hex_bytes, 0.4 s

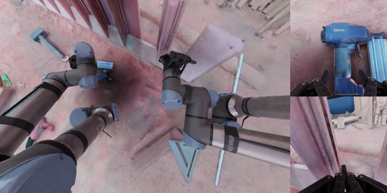R 132 489 288, 14 47 87, 96 15 -24, 0. L -391 664 236, -38 92 -3, 14 8 99, 71. Camera 740, -2 99 11, 100 2 0

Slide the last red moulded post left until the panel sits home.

8067D48CA7FA7F1805FFF8008008008008008002EC
